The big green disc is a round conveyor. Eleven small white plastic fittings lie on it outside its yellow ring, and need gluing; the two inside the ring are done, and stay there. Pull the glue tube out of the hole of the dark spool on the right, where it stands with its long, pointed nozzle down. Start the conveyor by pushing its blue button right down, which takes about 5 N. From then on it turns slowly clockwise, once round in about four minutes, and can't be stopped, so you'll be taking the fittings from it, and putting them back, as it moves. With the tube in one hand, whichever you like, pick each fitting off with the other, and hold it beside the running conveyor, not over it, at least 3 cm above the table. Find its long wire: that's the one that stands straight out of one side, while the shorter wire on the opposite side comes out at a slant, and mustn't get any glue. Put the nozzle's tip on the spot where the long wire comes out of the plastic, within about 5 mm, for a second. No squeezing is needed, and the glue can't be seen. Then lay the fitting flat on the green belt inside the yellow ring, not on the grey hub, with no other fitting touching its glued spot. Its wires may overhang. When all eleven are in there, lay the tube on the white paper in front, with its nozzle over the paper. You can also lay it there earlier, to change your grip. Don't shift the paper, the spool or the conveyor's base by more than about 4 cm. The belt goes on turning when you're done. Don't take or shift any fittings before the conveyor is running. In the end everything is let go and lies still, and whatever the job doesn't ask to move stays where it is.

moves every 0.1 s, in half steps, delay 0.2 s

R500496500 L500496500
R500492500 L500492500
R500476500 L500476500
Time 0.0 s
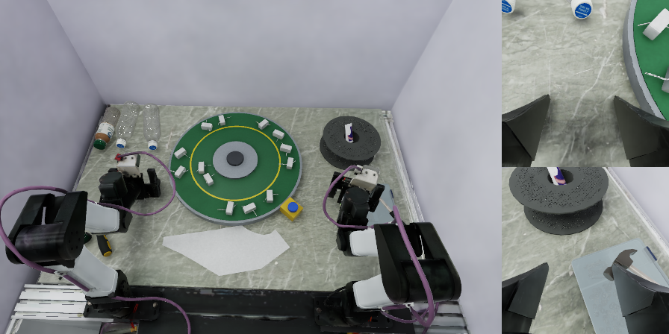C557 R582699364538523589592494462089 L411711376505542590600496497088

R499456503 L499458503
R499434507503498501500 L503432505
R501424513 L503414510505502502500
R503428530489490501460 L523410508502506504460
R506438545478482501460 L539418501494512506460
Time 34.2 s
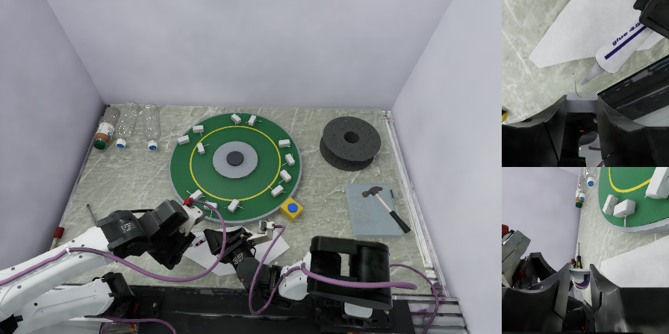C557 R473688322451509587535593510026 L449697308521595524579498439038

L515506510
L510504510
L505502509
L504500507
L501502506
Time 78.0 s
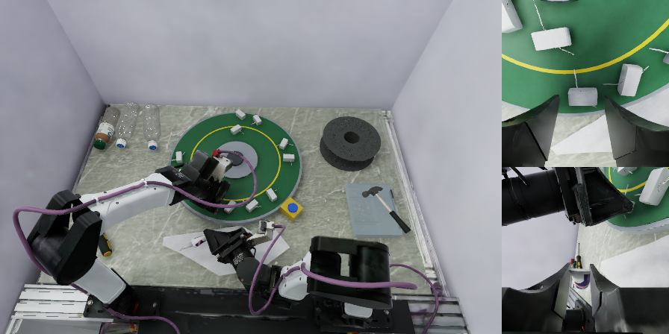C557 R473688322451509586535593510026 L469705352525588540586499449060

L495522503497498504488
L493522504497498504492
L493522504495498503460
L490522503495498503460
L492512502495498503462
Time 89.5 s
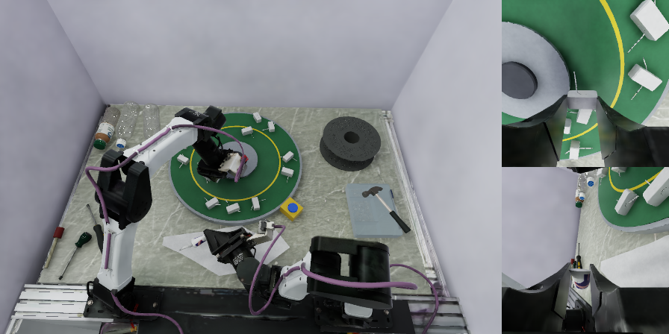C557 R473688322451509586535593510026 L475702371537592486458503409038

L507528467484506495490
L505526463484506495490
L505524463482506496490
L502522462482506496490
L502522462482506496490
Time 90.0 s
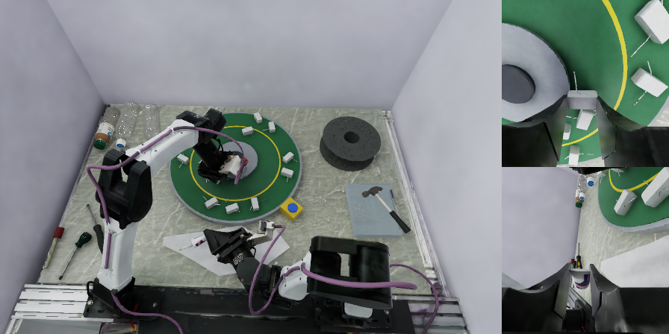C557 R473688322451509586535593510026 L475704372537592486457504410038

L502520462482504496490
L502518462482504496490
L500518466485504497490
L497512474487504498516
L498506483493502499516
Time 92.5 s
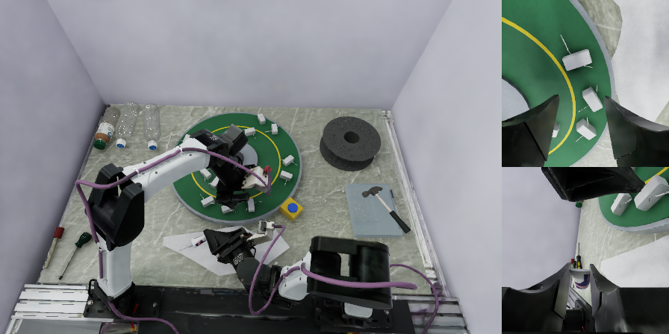C557 R473688322451509586535593510026 L491698349544588484481492402063

L532468526523474487500
L526470527522476490500
L524470528521478488500
L523464529524482489500
L518468529522484490500
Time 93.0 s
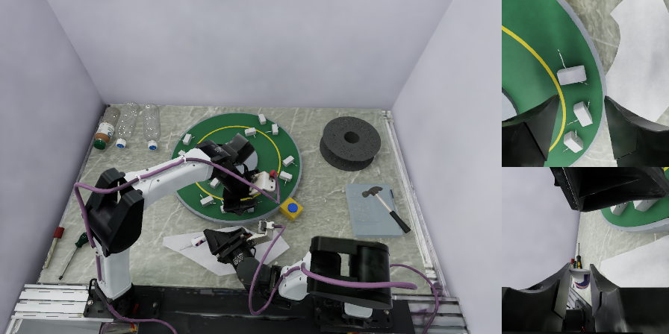C557 R473688322451509586535593510026 L495700346546588489491493401063

L517468532522488490500
L516466532522488490500
L514466533522490490500
L513464532522492490500
L513460532522492490500
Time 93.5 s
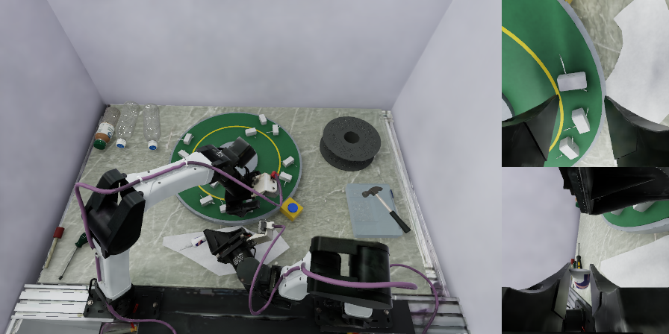C557 R473688322451509586535593510026 L496702345546588492495494400063

L515460531520492491500
L515458531520492491500
L513458532520492491500
L513460527518494492500
L511470519514496492500
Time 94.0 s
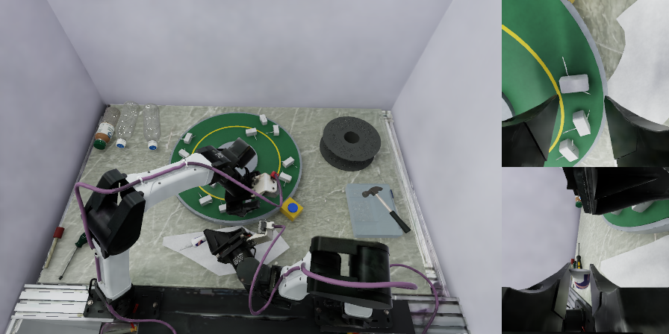C557 R473688322451509586535593510026 L496702346547588494497496400063

L507486512507498496500
L503500505
L500506500
L499506498
L499506498
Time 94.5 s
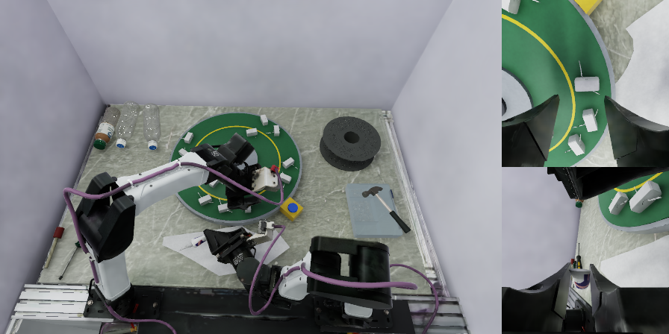C557 R473688322451509586535593510026 L498697350551586503499504400063

L499506498
L499506498
L499506498
L499506498
L499506498
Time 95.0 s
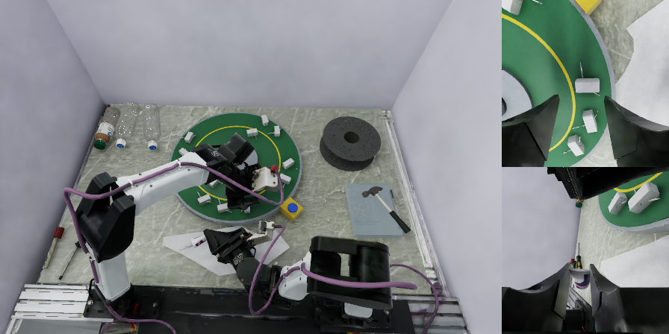C557 R473688322451509586535593510026 L498697350551586503499504400063

L499506498
L501506497497500504500
L500508496496500505500
L498524492493502508500
L496536489490504510500
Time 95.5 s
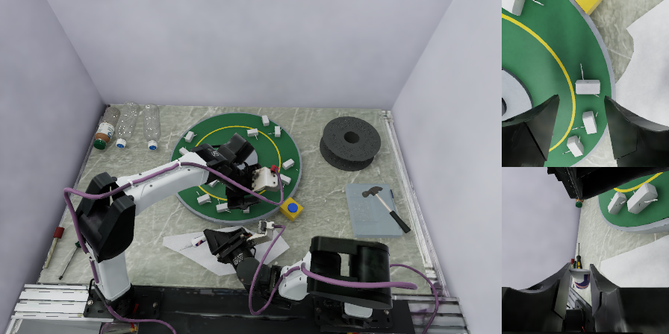C557 R473688322451509586535593510026 L498697350551586503499504400063

L495546487491504509500
L496548489492502507500
L500538491
L501534493
L499530494
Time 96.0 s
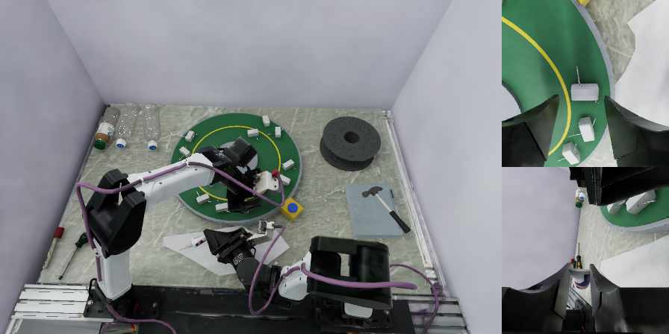C557 R473688322451509586535593510026 L497702349547588499499499400063

L499526494
L498524492498502501495
L497524495498502501495
L496524493498502501492
L496522493498502501495
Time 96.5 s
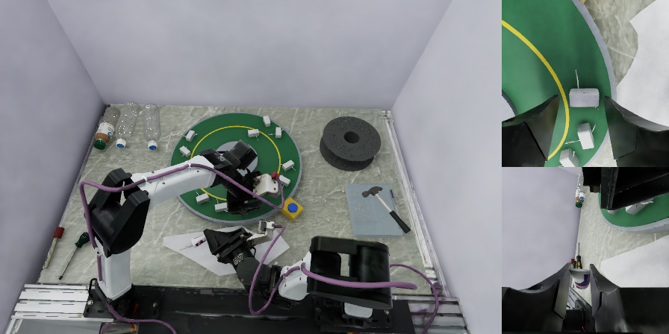C557 R473688322451509586535593510026 L497706348546589498499499400061

L493518492498502501492
L494516494498502501495
L494514494498502501491
L493512495500502500493
L493512495500502500460
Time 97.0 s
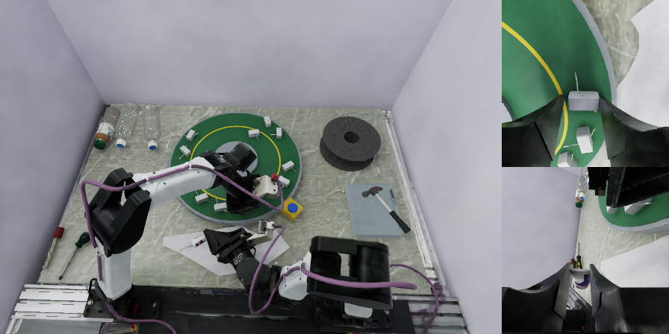C557 R473688322451509586535593510026 L496707348546589498499498400049

L493512495500502500460
L494498497500502500462
L494490497500502500462
L495456496500502500462
L496422497
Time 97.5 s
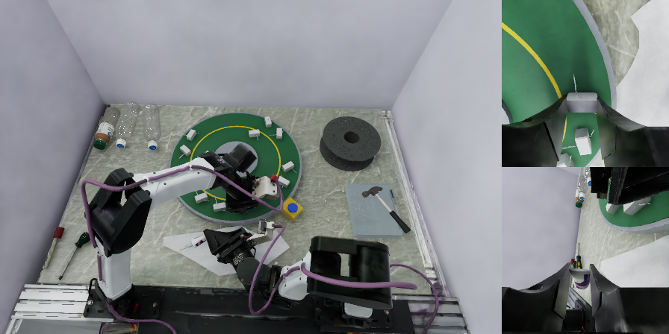C557 R473688322451509586535593510026 L496708348546589498499498400038

L487396498500498500490
L478380501500492500490
L445404496499484503490
L418430493497476506490
L396460493496468509490
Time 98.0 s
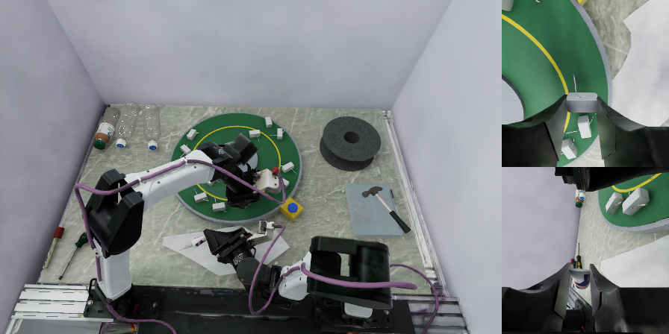C557 R473688322451509586535593510026 L496698348545589497499498400038

L386482492495464512490
L388496484493464513490
L396496482495466512490
L404494480498466508490
L408492478499466507490
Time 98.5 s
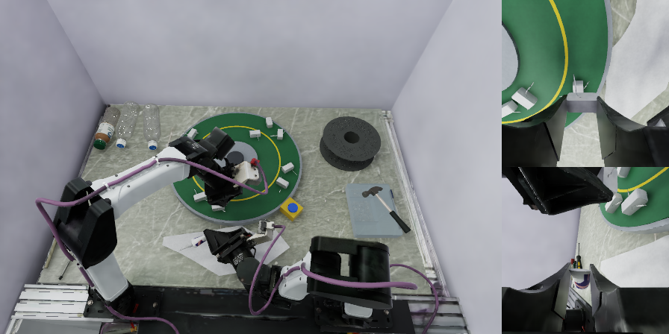C557 R473688322451509586535593510026 L480693347542591502515495401038

L412492473499464507490
L416494471502464508490
L420494467502464508490
L422496463502464508490
L429494462503464505490
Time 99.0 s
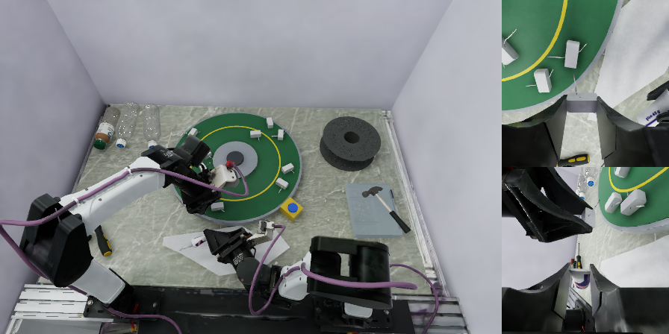C557 R473688322451509586535593510026 L464693341537593506533493406038

L430496456503462505490
L434500450503462505490
L435502444501462506490
L439504440501460506490
L441506434499460507490
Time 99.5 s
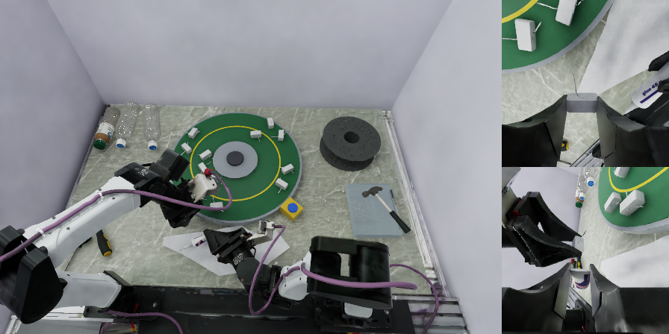C557 R473688322451509586535593510026 L453693331533593514550495414038

L442510424499460507490
L446512418499460507490
L455514415498462508490
L463514420498464508490
L469514439496468509490
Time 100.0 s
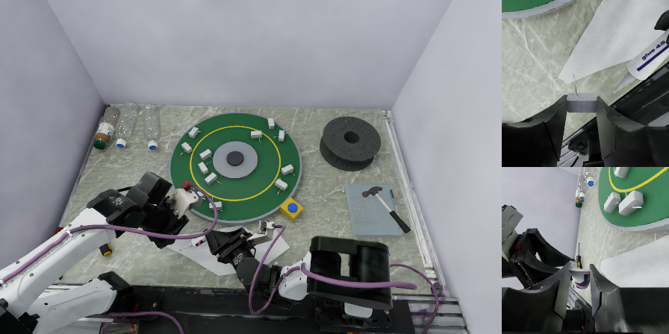C557 R473688322451509586535593510026 L445694320529593521565497424038

L486518458496470509490
L500518470498472508490
L507518480498476508490
L509514491499480507490
L506512503501482506490
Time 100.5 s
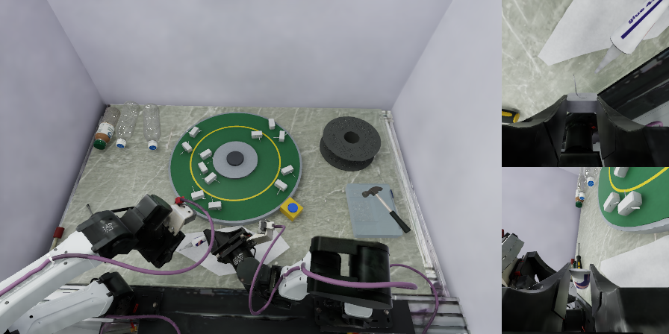C557 R473688322451509586535593510026 L444695308526594524575496434038

L509510509503488505490
L513508511505490504490
L516506512506492503490
L513504511505494502490
L509500513507494501490
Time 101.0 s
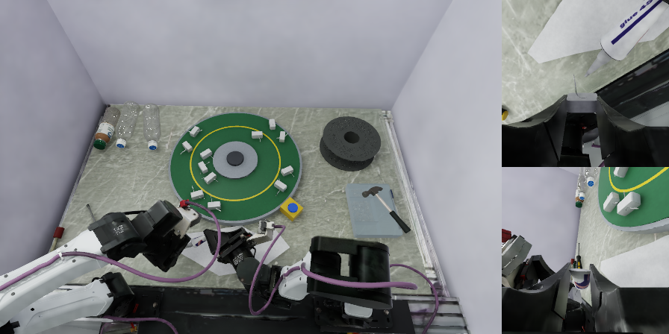C557 R473688322451509586535593510026 L447697306522595522578497438038

L508500514507494501490
L507498512507494501490
L505498513507494501490
L502498512507494501490
L501498513507496501490
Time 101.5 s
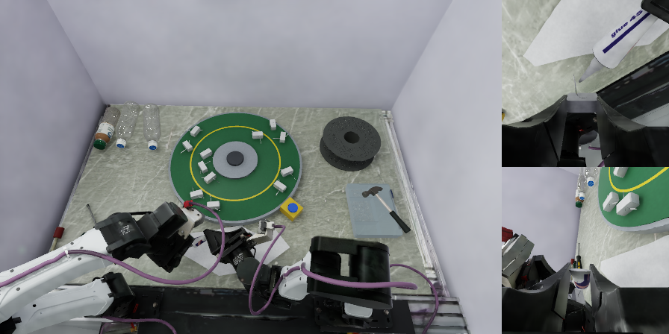C557 R473688322451509586535593510026 L449698306522595522579496438038

L500498512505496502490
L500498512506496503490
L499498510505496502490
L499498507
L501496506
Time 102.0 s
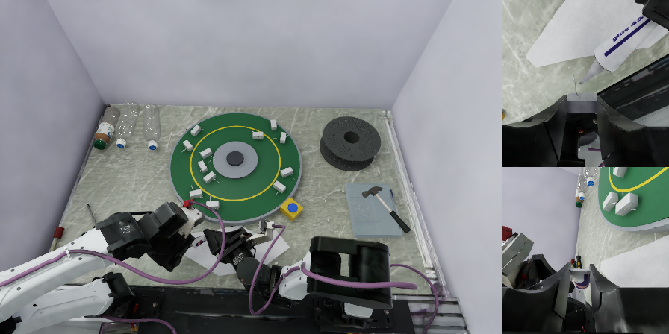C557 R473688322451509586535593510026 L449698307521595524579498439038

L500498504
L501498502
hold
hold
L504498503
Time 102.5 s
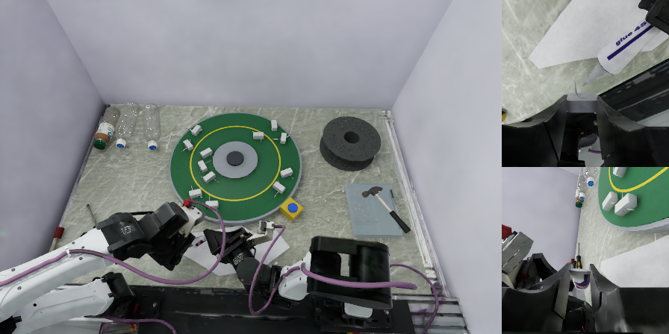C557 R473688322451509586535593510026 L449698307521594526580499440038

L507498505
L514498508
L517496511
L520496512
L518494513
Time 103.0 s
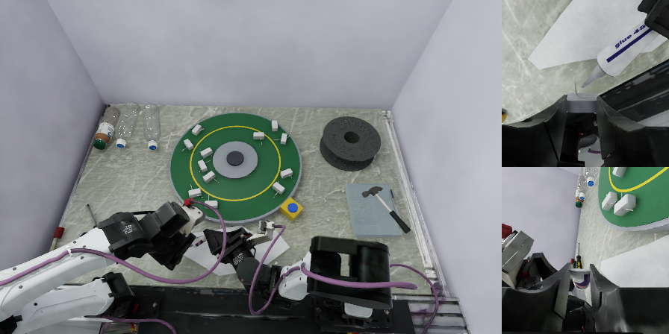C557 R473688322451509586535593510026 L449698308520595526580499440038

L515496510
L513496507
L509496504
L506496503
L505496502
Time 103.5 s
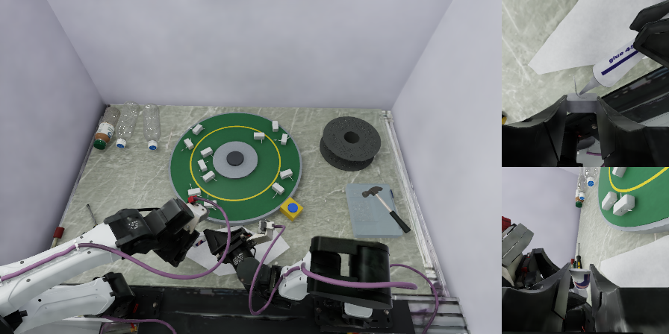C557 R473688322451509586535593510026 L451698310520594526580499440038

L505496502
L505498502
L504498500
hold
hold
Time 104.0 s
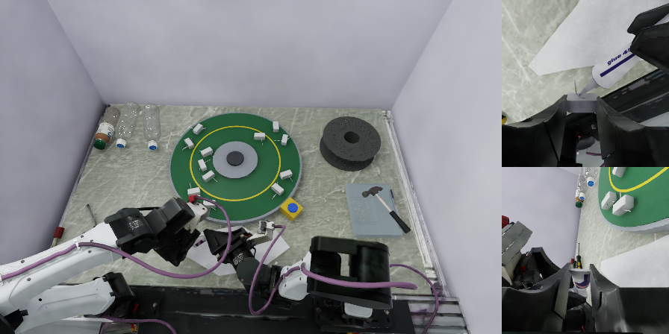C557 R473688322451509586535593510026 L452698310521594526580499440038

hold
hold
hold
hold
hold
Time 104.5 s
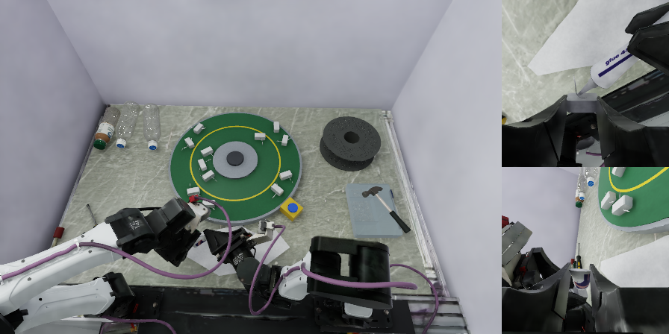C557 R473688322451509586535593510026 L452698310521594526580499440038

hold
hold
hold
hold
hold
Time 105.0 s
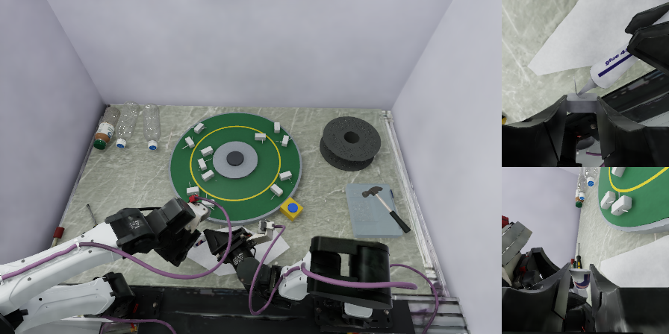C557 R473688322451509586535593510026 L452698310521594526580499440038

hold
hold
hold
L495500498
L489500497
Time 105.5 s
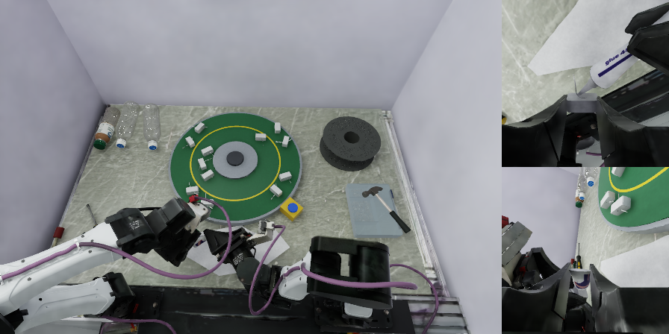C557 R473688322451509586535593510026 L452698310521594526580499440038

L465500487
L443502479
L425506475
L411518471495502507490
L429524496490502510490
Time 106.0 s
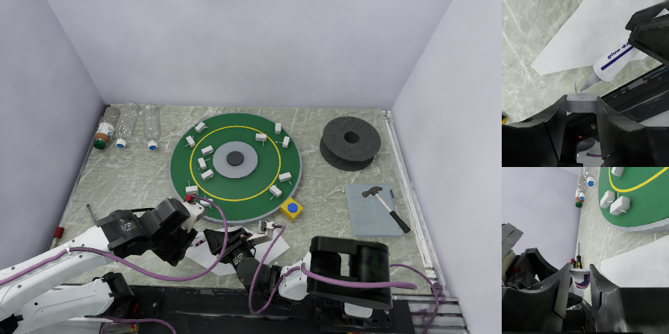C557 R473688322451509586535593510026 L451696310524593528580498440038

L451524518488504511490
L474522544489506509490
L493516561493508504490
L511504578498508496490
L524494589504508491490
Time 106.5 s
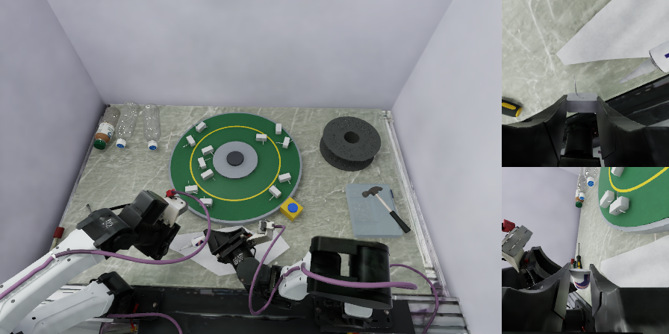C557 R473688322451509586535593510026 L439697314517594529584501446038

L530492591506506490490
L532496587504506491490
L534498582504504491490
L535496581504502491490
L539496579505502493490
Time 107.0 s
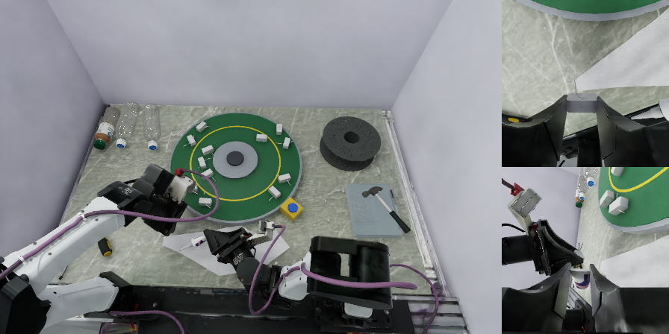C557 R473688322451509586535593510026 L442697331517594529585501447038

L541496578505500493490
L543498574503500494490
L546498571503498494490
L549498569501496493490
L555498566501496493490
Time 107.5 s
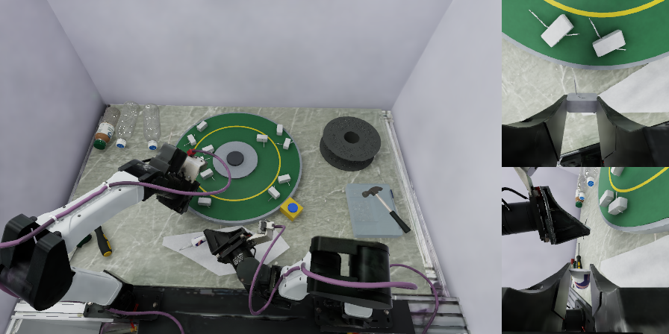C557 R473688322451509586535593510026 L449697345518593531585501447038

L559498561502494495490
L563500557502496495490
L566500553500494496490
L567502555501494497490
L558510543501494497490
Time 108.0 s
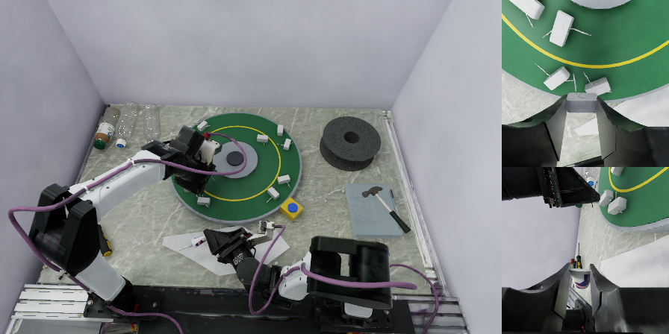C557 R473688322451509586535593510026 L461696360521592534586499449038

L548520529499494498490
L525536512497494499490
L511544508
L503548505
L498552501
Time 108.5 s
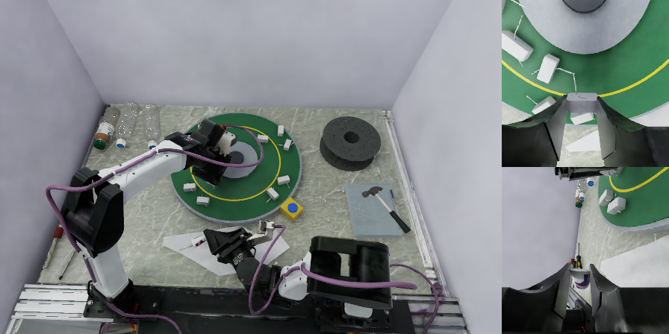C557 R473688322451509586535593510026 L471698367521591535587499451038

L494552494
L493548492
L493538492
L493532492
L491528491
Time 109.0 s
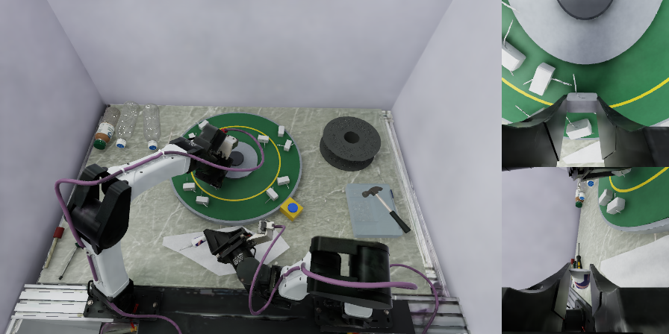C557 R473688322451509586535593510026 L472704369521591536588499452038

L490528490
L489526488
L487524489495500503490
L487524489495500503516
L487524489495500503516
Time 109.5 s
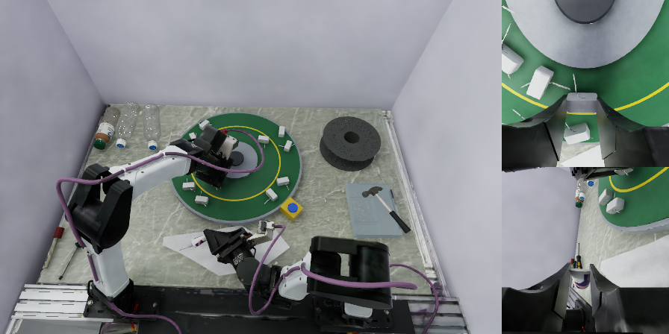C557 R473688322451509586535593510026 L473705370522590537588498452038

L487520489495500503516
L492512493
L496496497
L498486501
L498456501
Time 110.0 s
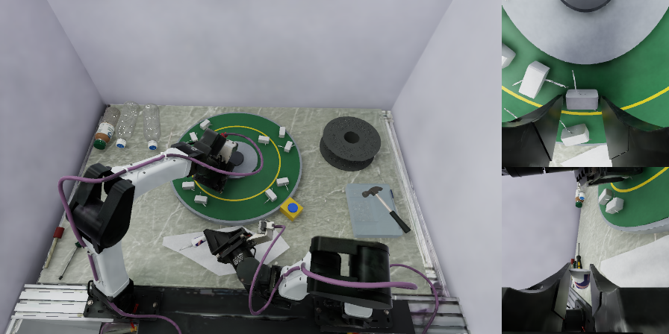C557 R473688322451509586535593510026 L471708368521591535588499452053

L498424501
L496404502500498500500
L495392503501496497500
L471410502502486499500
L448424501502476499500
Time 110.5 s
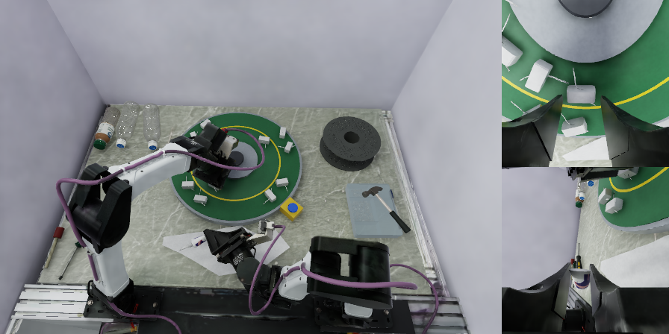C557 R473688322451509586535593510026 L472704368520592535588499452053

L421440507505466497510
L406446515508460498510
L404460516510460497507
L414472513508464498500
L431480511508470498500
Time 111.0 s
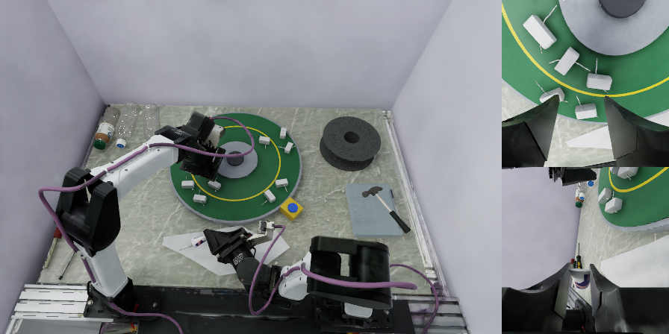C557 R473688322451509586535593510026 L462695371515591538594499465063

L458478512510480497500
L468478513511482496500
L473476513514484497500
L470476512514482497500
L468476513514482497500
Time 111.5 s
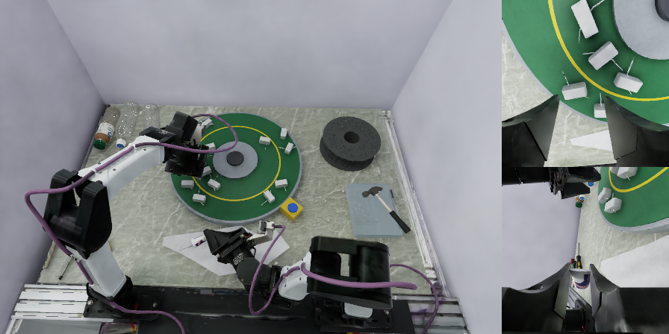C557 R473688322451509586535593510026 L453697372509592539598499479063

L474474514513484495500
L480476513513486495500
L486480512511490496500
L489482509512492498500
L491480509511494499500
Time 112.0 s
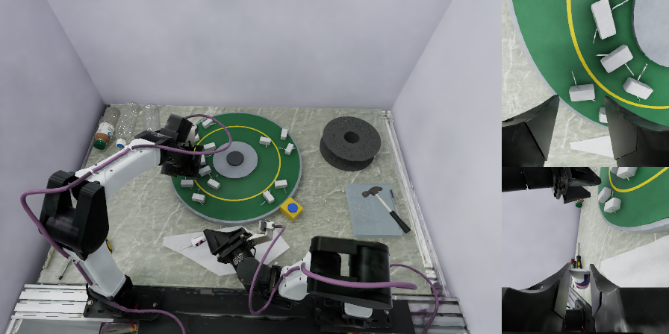C557 R473688322451509586535593510026 L449699373506591541599499486063

L491478509510494497500
L491472509510494497500
L493472508510494497500
L492474507508496498500
L491474505508496498500
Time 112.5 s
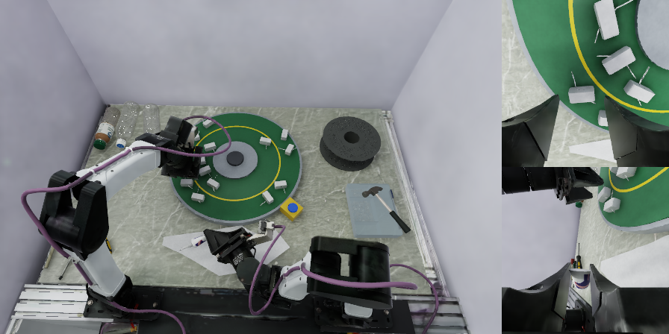C557 R473688322451509586535593510026 L448701373506590543599499488063

L491474505508496498500
L491474505508496498500
L494480506506496499500
L497490504
hold
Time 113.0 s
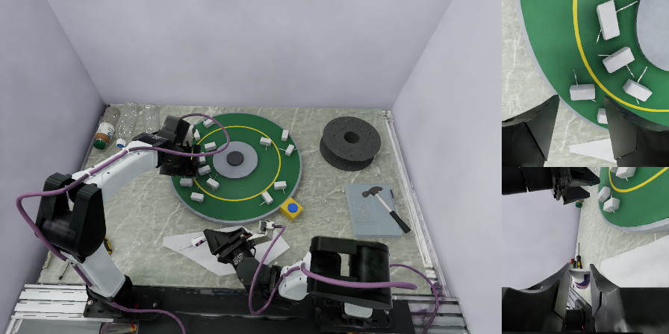C557 R473688322451509586535593510026 L447698374506589545599499489063

hold
hold
hold
hold
hold
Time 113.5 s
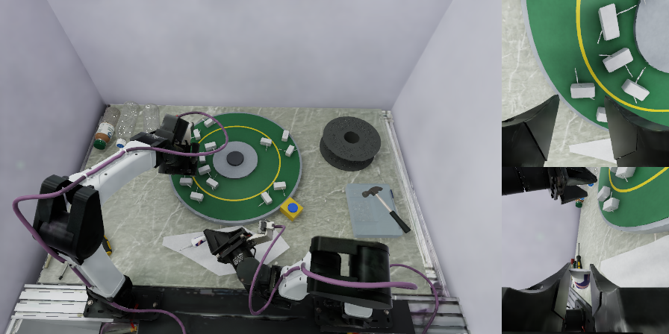C557 R473688322451509586535593510026 L447697374506588547600499490063

hold
hold
hold
L500506500
L498510501
